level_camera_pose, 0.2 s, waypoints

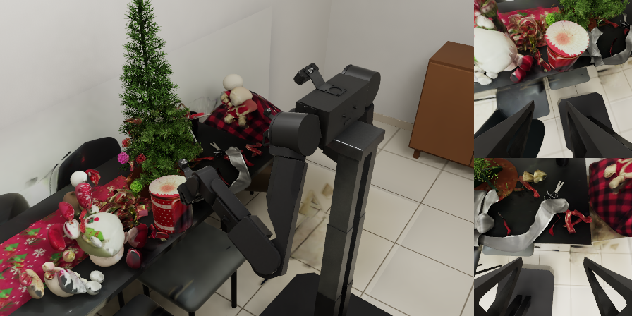R 148 1131 1804, -48 82 32, 56 0 83, 99. L -160 1024 1262, -36 82 44, 78 1 62, 50. Base. Camera 2069, 0 56 83, 100 0 0
R537783701452582532556500583099 L460756566464582544578501562050 B500500500

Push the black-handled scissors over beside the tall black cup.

L460756565464582544578501562050 B510502500
